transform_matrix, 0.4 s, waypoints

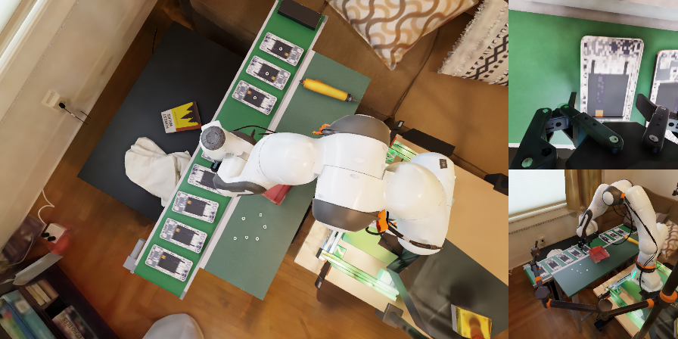R 555 135 262, -1 0 -100, -12 99 0, 89. Camera 374 217 1407, 5 -8 -100, -85 -52 0
matrix: -0.992 -0.122 -0.011 0.555 -0.122 0.992 0.003 0.135 0.010 0.004 -1.000 0.262; gripper: 0.089

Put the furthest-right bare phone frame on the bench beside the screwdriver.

matrix: -0.992 -0.124 -0.002 0.558 -0.124 0.992 0.005 0.135 0.002 0.005 -1.000 0.255
